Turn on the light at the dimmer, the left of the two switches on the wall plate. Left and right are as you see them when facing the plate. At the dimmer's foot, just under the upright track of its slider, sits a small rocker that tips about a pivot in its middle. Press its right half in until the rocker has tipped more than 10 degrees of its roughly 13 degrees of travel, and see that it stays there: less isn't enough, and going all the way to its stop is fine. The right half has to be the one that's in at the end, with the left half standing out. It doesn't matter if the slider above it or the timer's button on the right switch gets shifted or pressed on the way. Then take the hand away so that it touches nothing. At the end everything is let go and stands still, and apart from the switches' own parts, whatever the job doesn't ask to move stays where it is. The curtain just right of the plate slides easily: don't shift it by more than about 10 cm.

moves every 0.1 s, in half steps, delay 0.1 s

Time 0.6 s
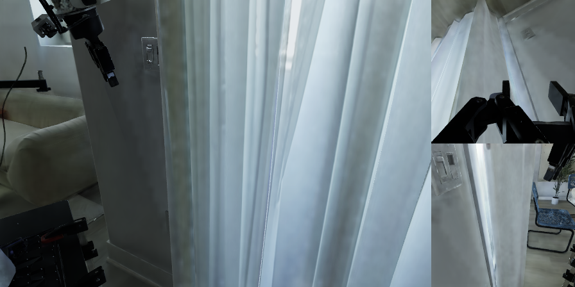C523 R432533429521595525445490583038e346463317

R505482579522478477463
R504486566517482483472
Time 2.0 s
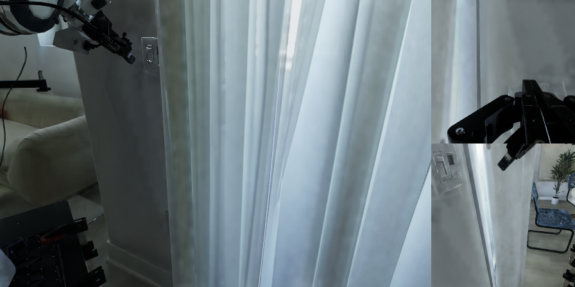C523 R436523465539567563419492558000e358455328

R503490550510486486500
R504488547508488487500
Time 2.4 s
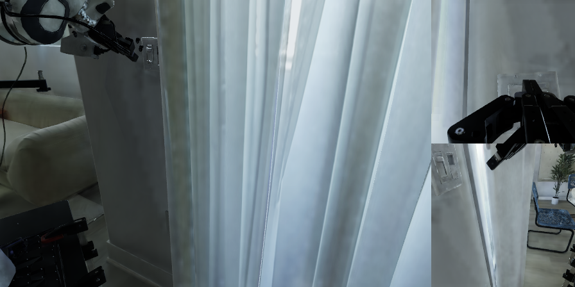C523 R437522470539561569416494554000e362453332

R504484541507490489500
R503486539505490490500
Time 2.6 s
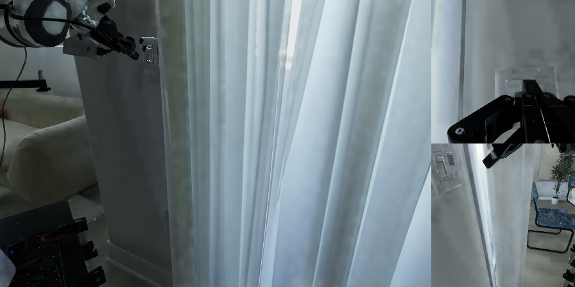C523 R437521473540558571415494552000e364453334

R502486535505490490500
R504486535505492490500
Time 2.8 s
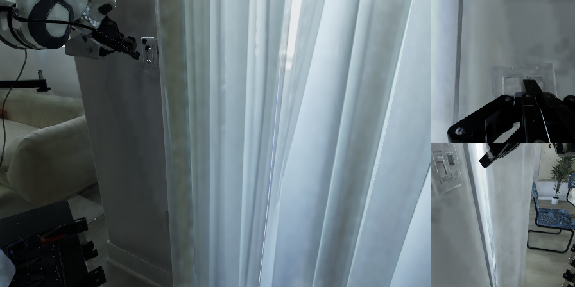C523 R437521474540557572414495551000e365452335

R503486533505492490500
R504488530504492492500
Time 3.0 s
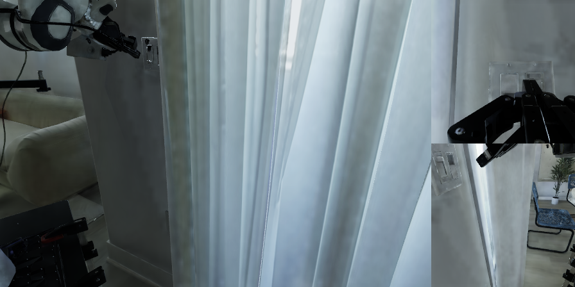C523 R437520476540555574413496550000e366452337

R504488524502494493500
R504490518501496496500
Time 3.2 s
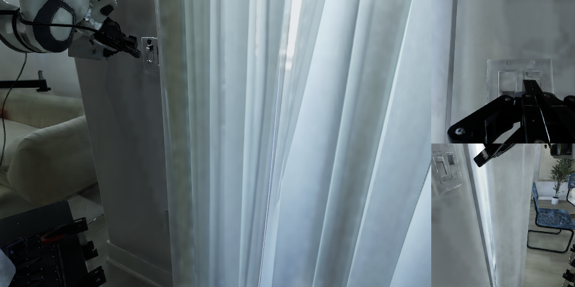C523 R437520477540554574413496549000e367452337

R503490514
R504490511
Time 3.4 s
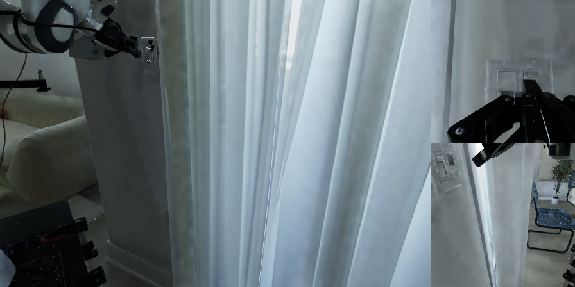C523 R437520477539554574413496549000e367452338

R504490511
R503492509
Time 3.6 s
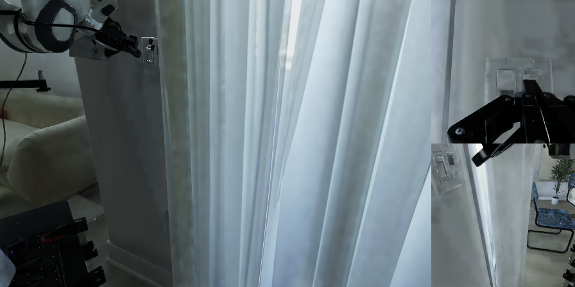C523 R437520478539554575412497548000e368452338

R505494507
R503498503
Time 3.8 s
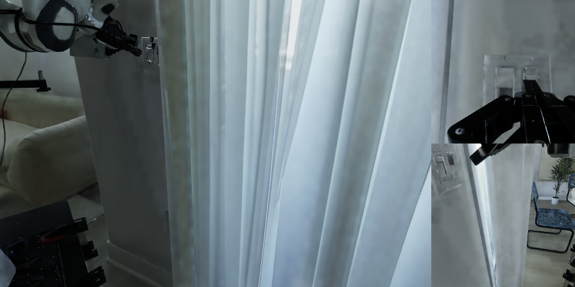C523 R437519479539553575412497548000e368452339

hold
hold
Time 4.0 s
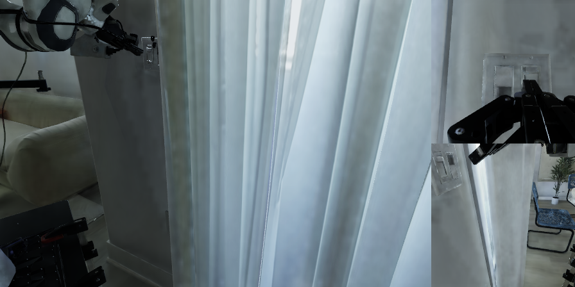C523 R437519479539553575412498547000e368452339

hold
hold
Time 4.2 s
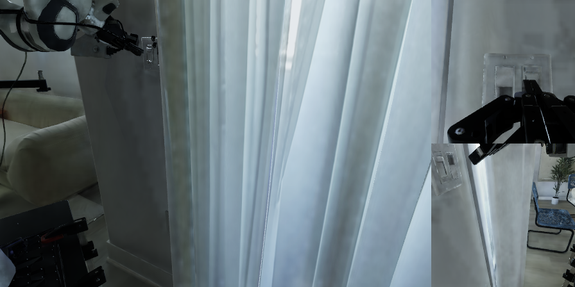C523 R438519479539553575412498548000e368452339

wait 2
R501520521
R502536542
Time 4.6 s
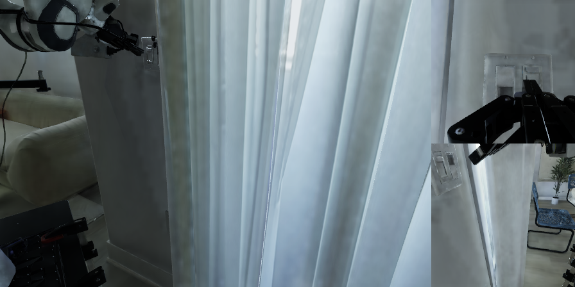C523 R438519479539553575412498548000e368452340

R502546554
R511550560
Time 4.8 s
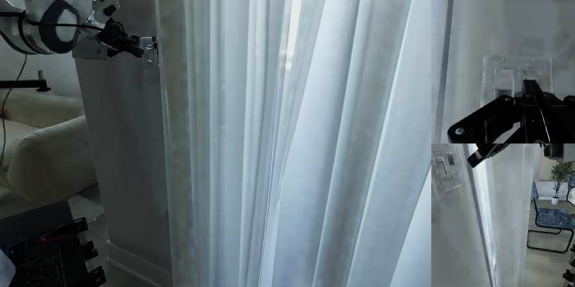C523 R438521481540553575412500547000e368452343

R517542553502502506500
R521534546505502507500
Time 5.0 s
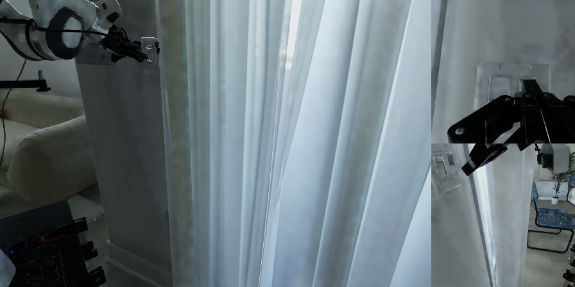C523 R438526486540554574412501547000e371452350

R518524538504502505500
R515516531
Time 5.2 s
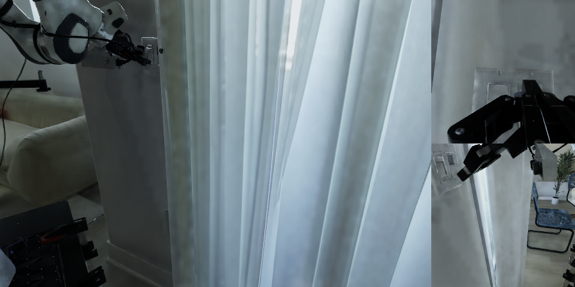C523 R440529488539554575412499547000e373452353

R511512526
R508508523
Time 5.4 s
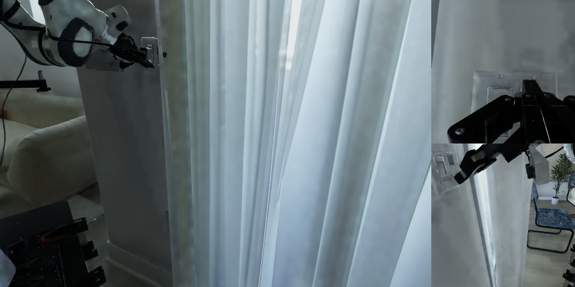C523 R441530490539554575412499547000e375452356

R507506519
R505502515
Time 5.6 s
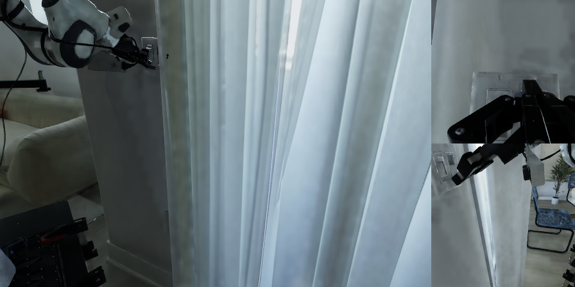C523 R442531492539554575412499547000e376452357

R505500515
R507500513
